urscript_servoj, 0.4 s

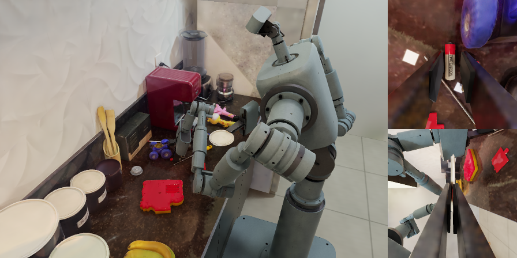R joints 89 -95 -72 -114 90 83 -5, 241 -123 160, 42 90 -8, -3 -7 -100, 2. L joints -142 -109 156 -83 2 105 -92, 467 -7 21, 29 4 -96, 41 -91 9, 23. Camera -27 995 948, 31 -77 -56, -93 -37 0
servoj([1.5605, -1.6663, -1.2612, -1.9955, 1.5726, 1.4497, -0.0881]) # right
rq_move(250) # right
servoj([-2.4739, -1.9018, 2.7297, -1.4546, 0.0408, 1.8344, -1.6038]) # left
rq_move(190) # left

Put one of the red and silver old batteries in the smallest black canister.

rq_move(255) # right
servoj([-2.4579, -1.9133, 2.7177, -1.4414, 0.0674, 1.8296, -1.5866]) # left
rq_move(193) # left
